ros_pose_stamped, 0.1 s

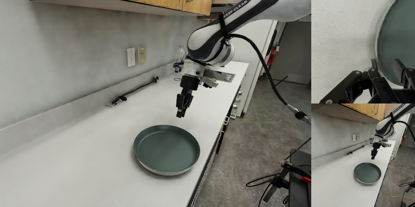R 632 38 284, -3 36 -93, -8 93 36, 33. Camera 375 552 633, 54 -70 -47, -78 -62 3
pose: {position: {x: 0.6319, y: 0.0375, z: 0.2839}, orientation: {x: 0.041, y: -0.982, z: -0.182, w: 0.007}}
gripper: {position: 0.0327}

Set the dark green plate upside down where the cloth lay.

pose: {position: {x: 0.6221, y: 0.0297, z: 0.2771}, orientation: {x: 0.051, y: -0.981, z: -0.186, w: 0.011}}
gripper: {position: 0.0329}
